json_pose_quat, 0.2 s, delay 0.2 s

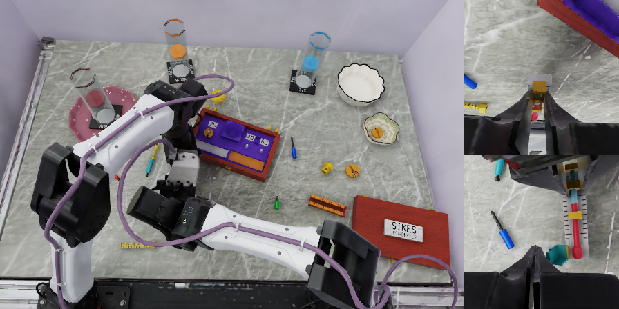R 227 118 79, 66 20 -73, 6 -98 -21, 0. L 304 91 69, -7 -5 -100, 26 -97 3, 13. Camera 11 12 851, 40 -4 -92, 1 -100 5
{"right": {"position": [0.227, 0.118, 0.079], "rotation": [0.108, -0.930, 0.008, -0.351], "gripper": 0.000}, "left": {"position": [0.304, 0.091, 0.069], "rotation": [0.021, 0.991, 0.129, -0.036], "gripper": 0.013}}

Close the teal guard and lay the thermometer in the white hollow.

{"right": {"position": [0.227, 0.093, 0.090], "rotation": [0.108, -0.931, 0.005, -0.349]}, "left": {"position": [0.305, 0.090, 0.070], "rotation": [0.020, 0.991, 0.132, -0.032], "gripper": 0.000}}
